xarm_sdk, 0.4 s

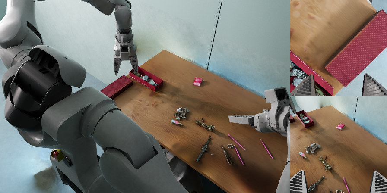R 494 -307 232, 41 58 -70, 82 -58 0, 119. L 502 307 72, 0 1 -100, -70 72 1, 88. Camera -224 -457 983, 52 46 -72, 66 -75 0
right.set_servo_cartesian([494.5, -307.0, 232.0, -179.7, -45.3, 54.4])
right.set_gripper_position(841)
left.set_servo_cartesian([502.5, 306.9, 72.2, 179.7, 0.1, -135.9])
left.set_gripper_position(626)

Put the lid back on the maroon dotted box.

right.set_gripper_position(849)
left.set_servo_cartesian([455.3, 308.6, 74.8, 179.9, 0.1, -164.3])
left.set_gripper_position(640)
